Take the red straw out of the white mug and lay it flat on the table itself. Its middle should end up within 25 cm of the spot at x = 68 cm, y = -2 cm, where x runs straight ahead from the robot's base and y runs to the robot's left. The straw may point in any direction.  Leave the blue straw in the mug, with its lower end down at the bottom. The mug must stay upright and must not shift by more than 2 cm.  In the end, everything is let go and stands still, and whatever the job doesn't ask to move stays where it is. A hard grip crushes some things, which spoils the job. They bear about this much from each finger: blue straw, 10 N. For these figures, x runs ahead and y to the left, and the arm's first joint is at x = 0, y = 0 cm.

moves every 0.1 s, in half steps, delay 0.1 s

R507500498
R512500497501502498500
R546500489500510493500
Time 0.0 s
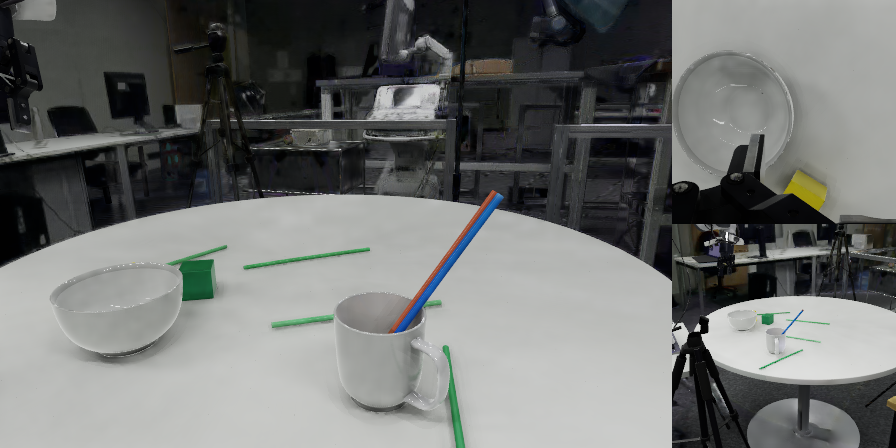C516 R399512388514594469405522522088e388408295

R579502481502516487500
R623502469503524480500
R650502459503530475500
R666502454506534472500
R670502452509534472500
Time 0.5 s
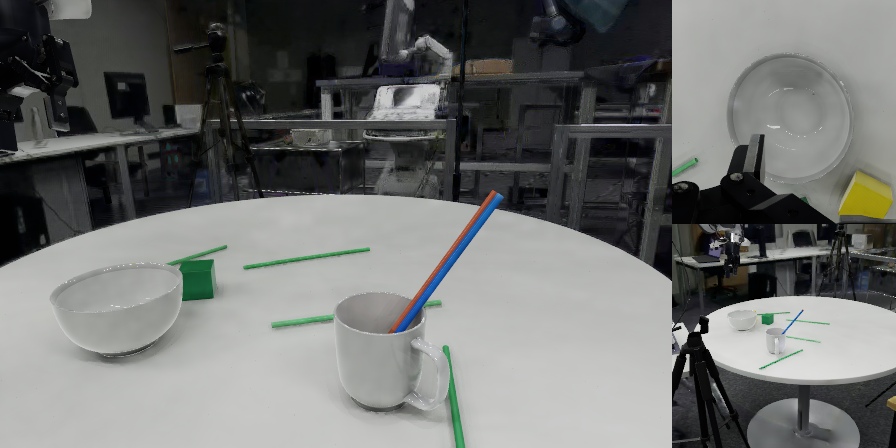C516 R419513384519592467411531534088e390408295

R670500449510534470500
R665500448508534469500
R664500450508536469500
R663500452508534469500
R663504454508534469500
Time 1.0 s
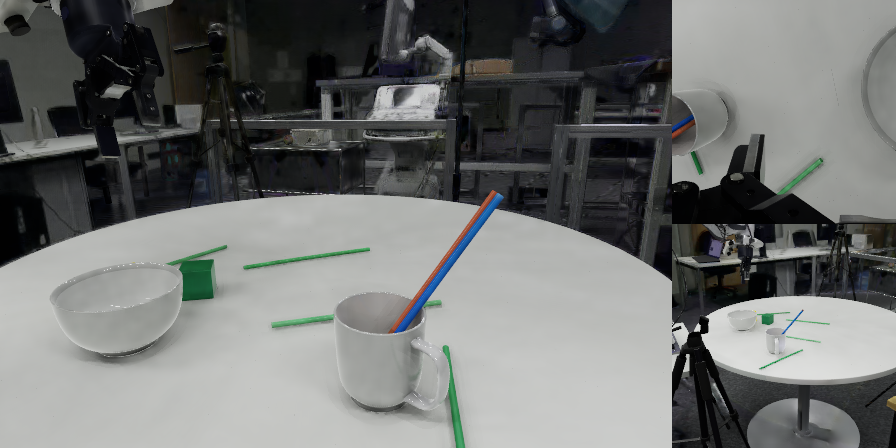C516 R451513375528589464428544554088e393408295

R665508456507534470500
R665510458507536470500
R667508462506536472500
R670504469506536472500
R673504472506534472500
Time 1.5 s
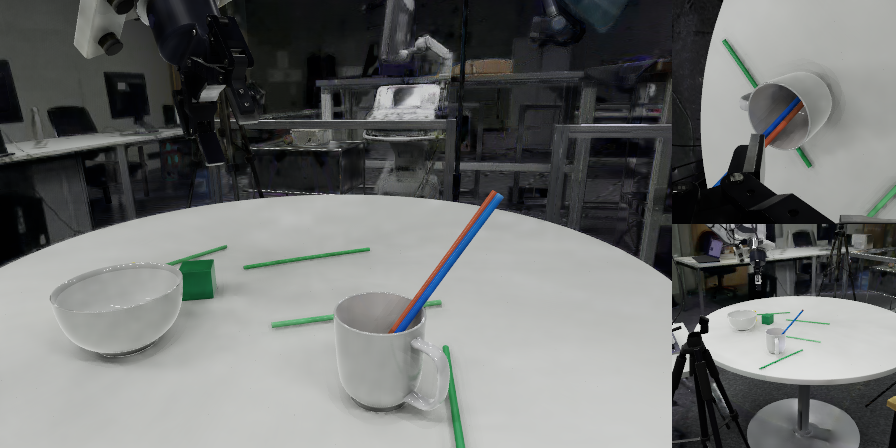C516 R479513366535585461448552568088e399409298

R675504473505534469500
R677506472505536469500
R673506474504534471500
R669506476505534474500
R648504482505528476500
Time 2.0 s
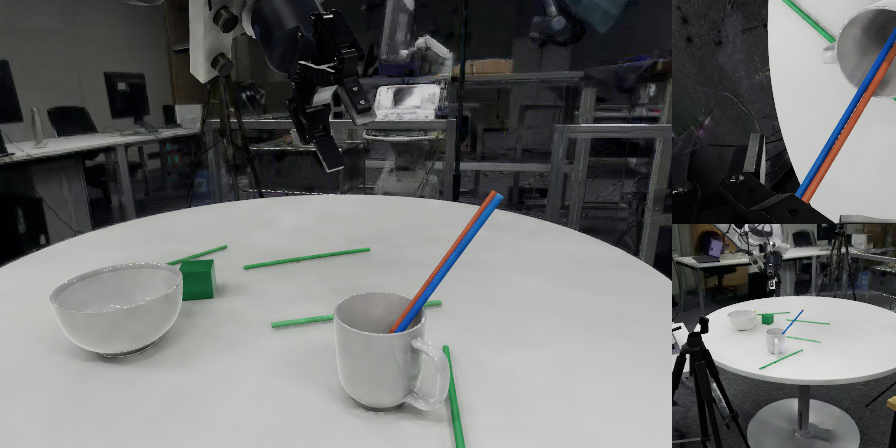C516 R512514357540579454477557578088e411412305

R626504489504524478500
R588502496502516484500
R558500503501510488500
R535496506500504493500
R522494504500502493500
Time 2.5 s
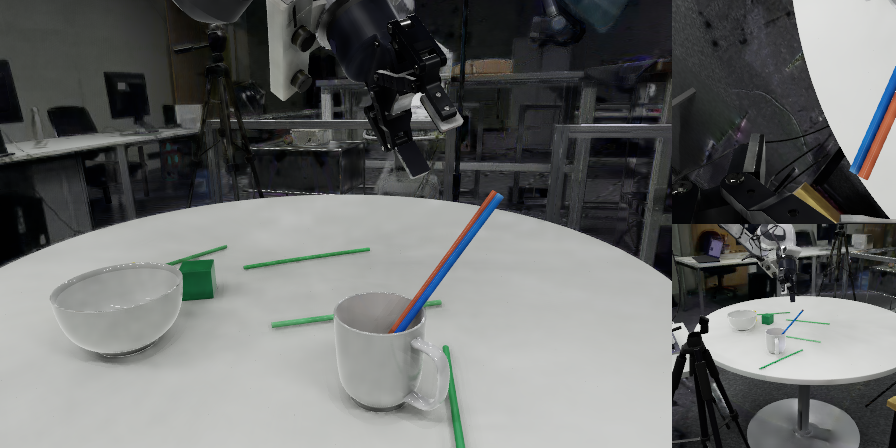C516 R527515355541577451489558581088e419416311

R516492502
R513494500
R513494500
R513496500
R510496500
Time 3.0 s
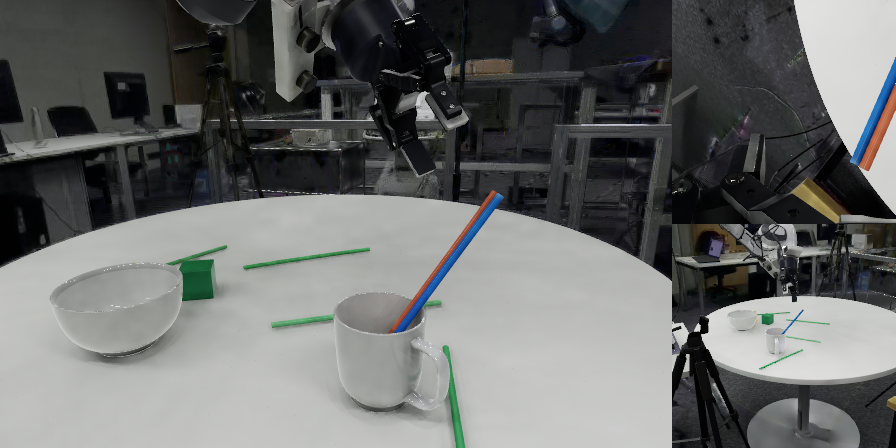C516 R528514356542576451491558581088e420417311

R507500500
R506500499
hold
hold
hold
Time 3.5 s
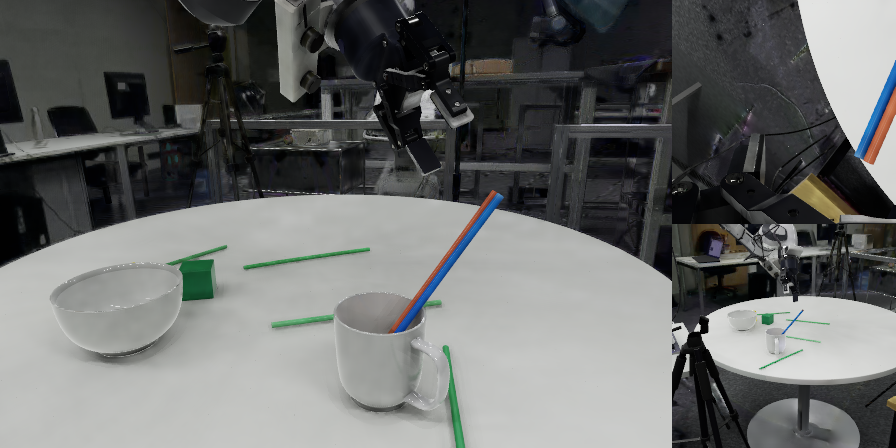C516 R529514356543575450492558581088e421417312

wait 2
R500504503498506499500
R501510506498510496500
R504528515494532488500
R504542525488550479500
R508558533483570470489
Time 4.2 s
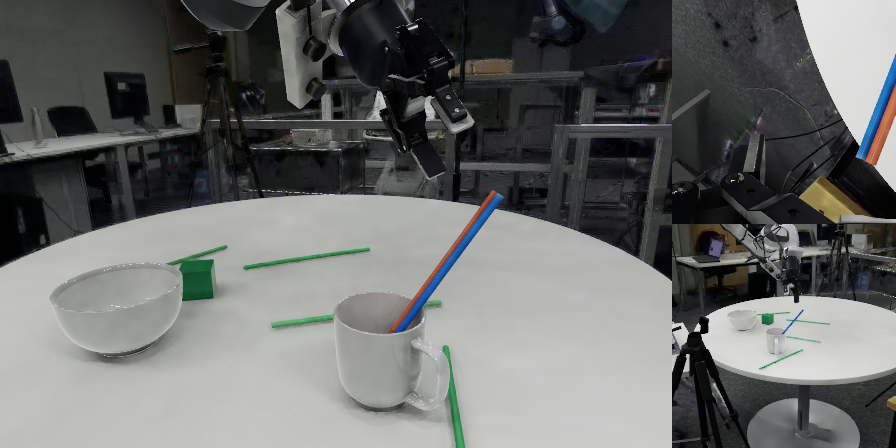C516 R530516356541574447501558582088e423420315

R510570540479582465489
R515572531480584463472
R516570522481582466481
R514556508486568472481
R510542500488556479490
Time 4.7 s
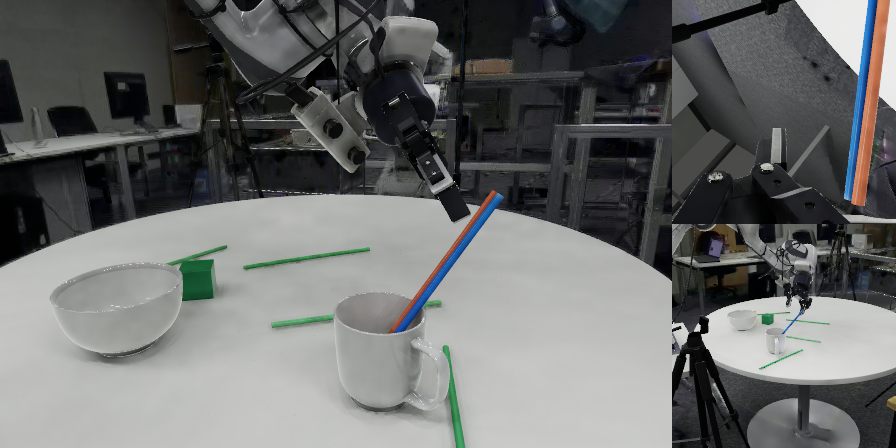C516 R532529358524558422553559560058e435440333

R503524500494538488500
R496508502496524495500
R487498508498514499500
R481492508502510501500
R478492509500508503500
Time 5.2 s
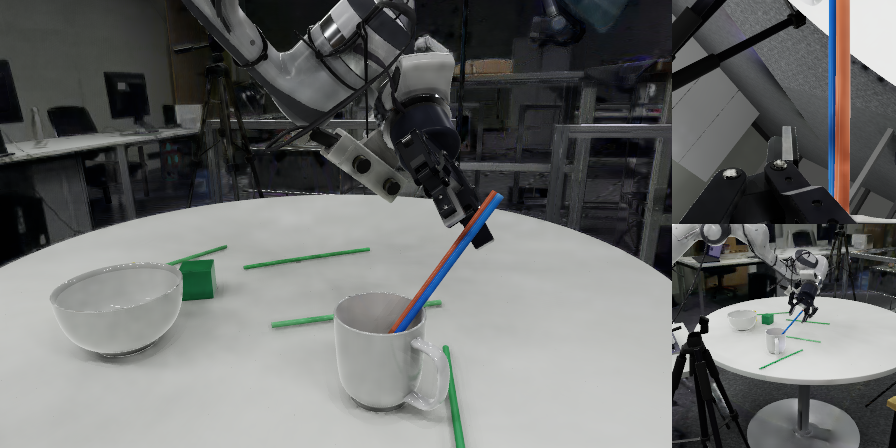C516 R535533357517554417565557550057e440452339

R478494506501506506500
R479496505501506506500
R482498504
R490498503
R494500501
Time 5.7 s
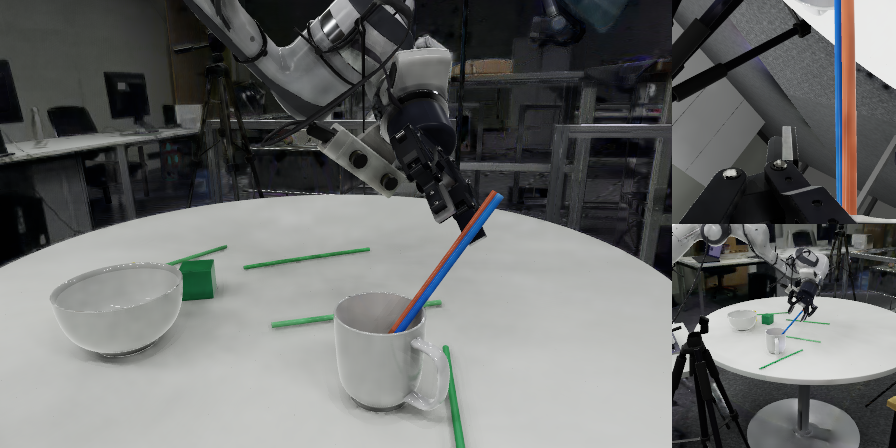C516 R532532358513555417566557548057e440452340

hold
hold
hold
hold
hold
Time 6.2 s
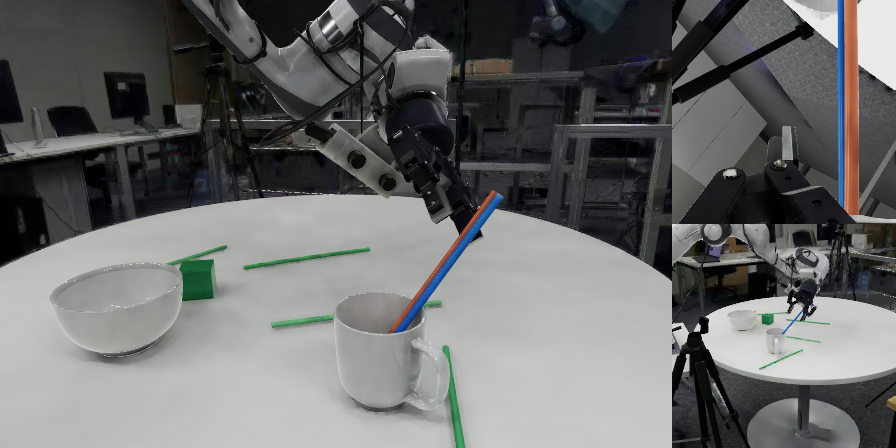C516 R532532357513555417566557548057e440452340

hold
hold
R504502501500500500487
R507504500500500500487
R508504499500500500481
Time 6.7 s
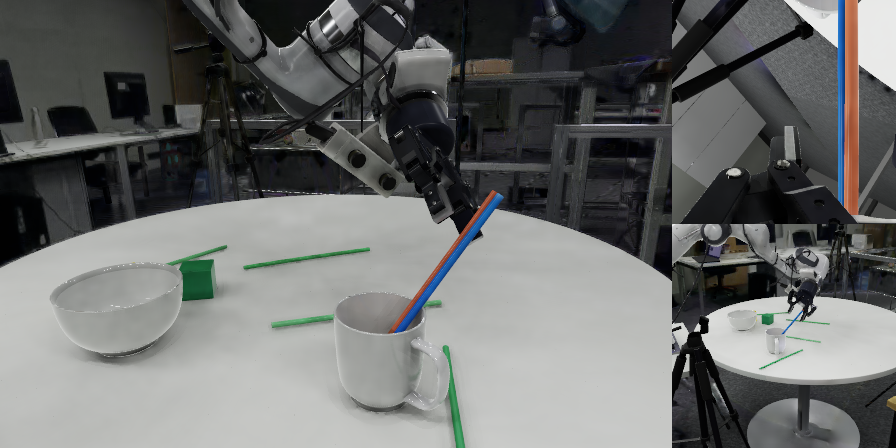C516 R532532358513555417566558548045e440452340

R508506499500500500491
R506504499500500500492
R506504499
R503502500
R503502500
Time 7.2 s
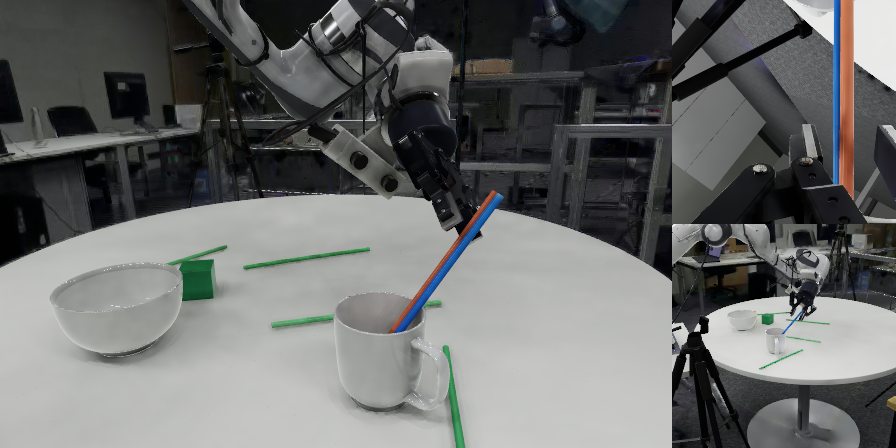C516 R533533358513554417566558548036e440453340

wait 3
R502502497500500500465
R502502497500500500465
R501502498500500500467
R502500501500500500476
R502500501500500500486
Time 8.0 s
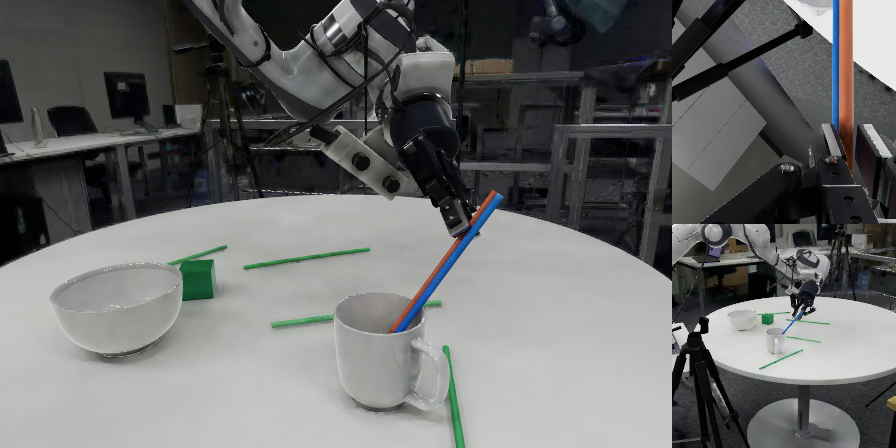C516 R533533357513554417566558548007e441453340

R502500501500500500494
R500500500500500500494
R500500500500500500494
R500494503
R499490504
R503464510503494500494
R508442513507490500494
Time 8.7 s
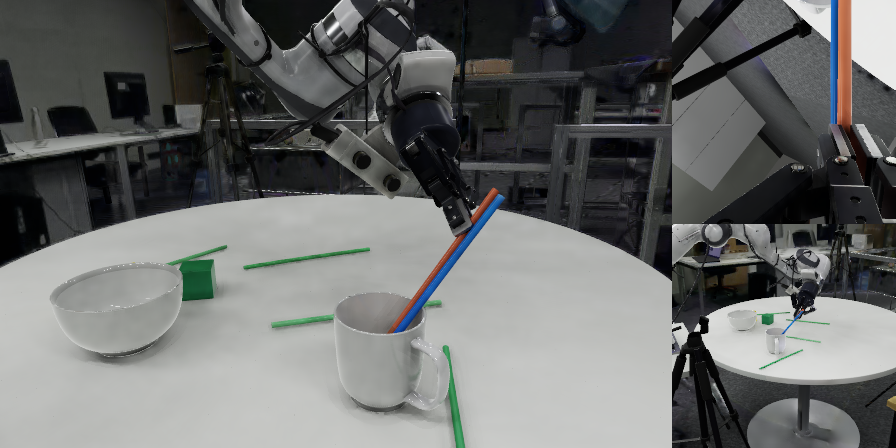C516 R534532358513555417566558549007e440452339

R512408521516476502494
R514378525526464505494
R498366536533448512494
R476366539535438521494
R438396546531426533494
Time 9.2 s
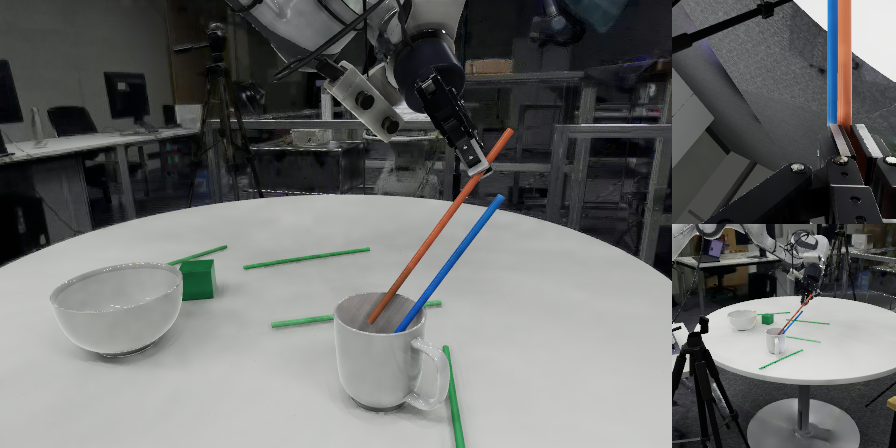C516 R539513366526567431550552569007e435441334

R409428552526418542494
R380472558520416550494
R368500561517416558494
R363524560510418560494
R366536560506420562494
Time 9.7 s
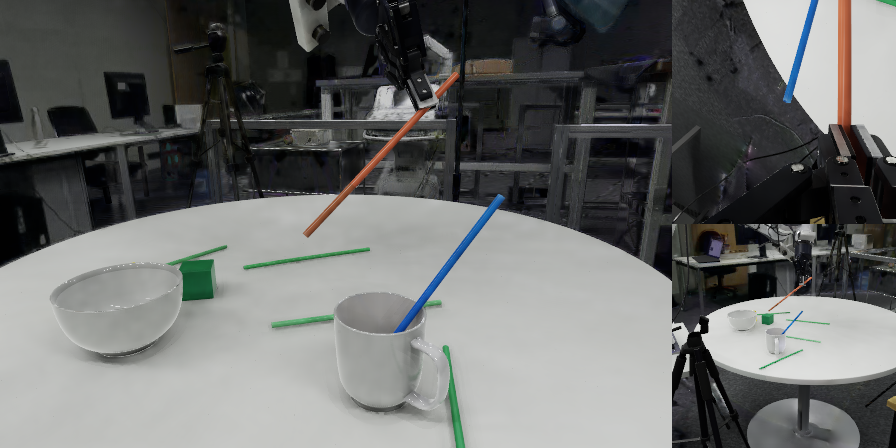C516 R522503381529585456492548587007e426425323

R370550561501422563494
R376560563496424562494
R382574562492426561494
R385584561488428560494
R392598562486430559494
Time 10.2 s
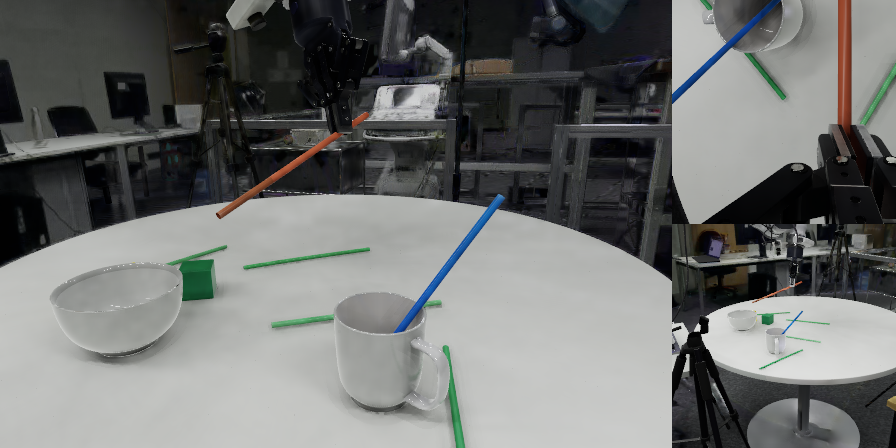C516 R499514395512593464435535567007e424425323

R401606563487432558494
R414618563488436556494
R419626562488440553494
R430640558489450544494
R436650552491460538494
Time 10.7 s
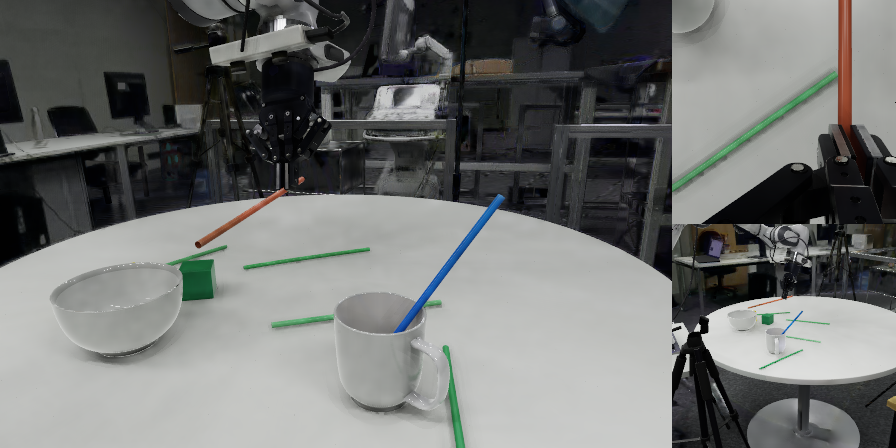C516 R482536405496591459405510531007e430435333

R448654543494474525494
R458654536496486515494
R474638528499494504494
R486622522
R498590516
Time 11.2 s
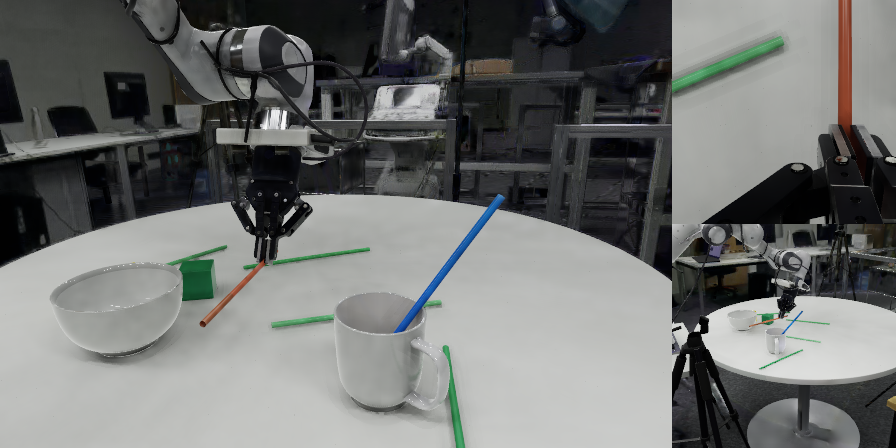C516 R474562410489589455402498520007e435449342

R506566512502500494494
R510538510502500491494
R510520507500500490494
R508508506500498490494
R508504506500498490494
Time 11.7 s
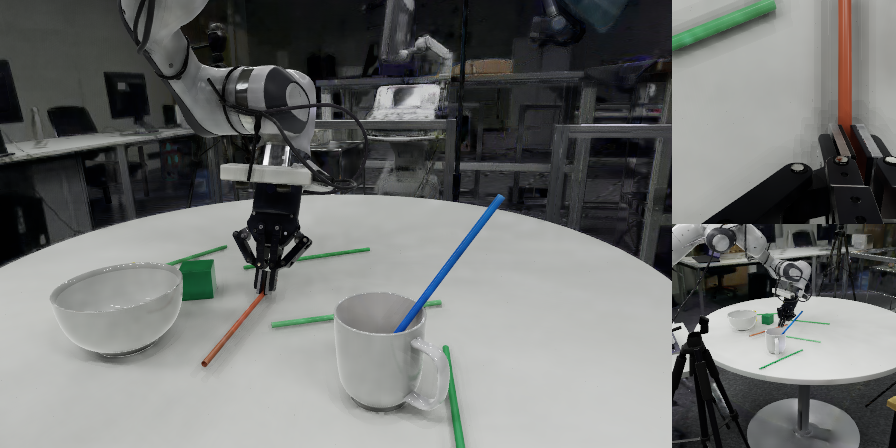C516 R473572411487589456402496520007e437456344

R506504505500498490494
R506504505500498490494
R505506504500500490494
R503504502499500492494
R501504498499500494494
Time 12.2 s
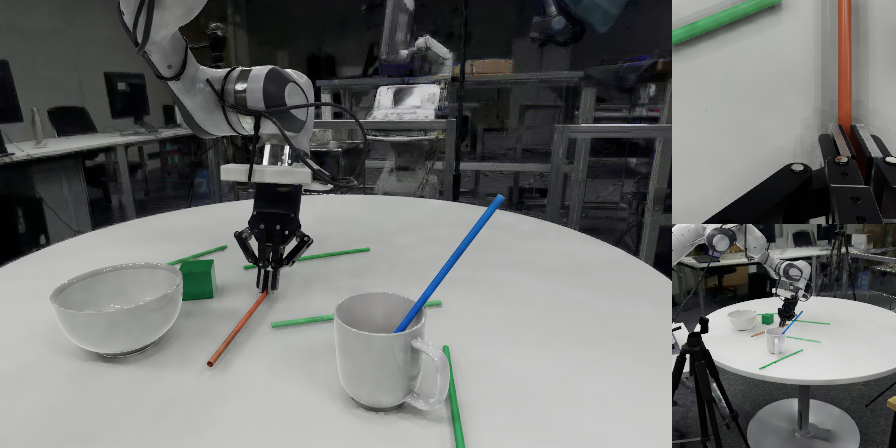C516 R474573412490589456402498519007e437456345

hold
R501502496
R499500494
R499500494
R496500495
